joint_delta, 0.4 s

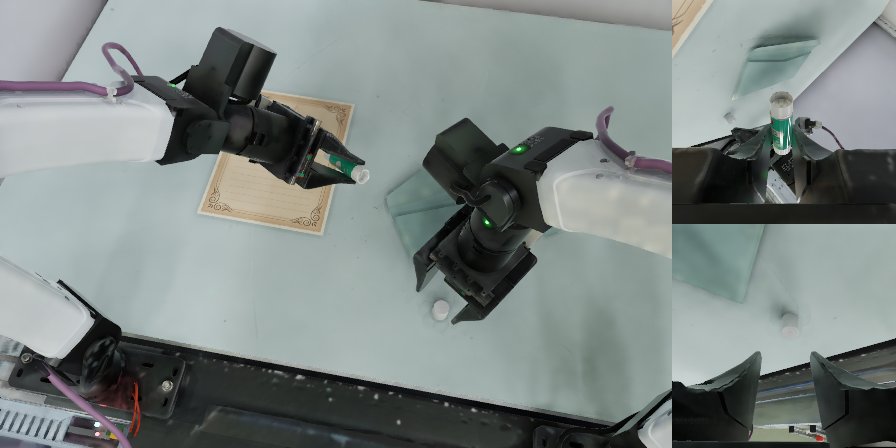R joints 47 90 54 -50 -1 82, 158 -86 55, 4 5 -100, -58 -81 -7, 50. L joints -26 83 43 -7 24 -93, 279 55 124, 37 -64 -67, 70 -28 66, 19. Camera -126 -5 689, 49 9 -87, 18 -98 0

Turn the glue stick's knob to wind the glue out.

R476342439589450547506 L500500500499500500481
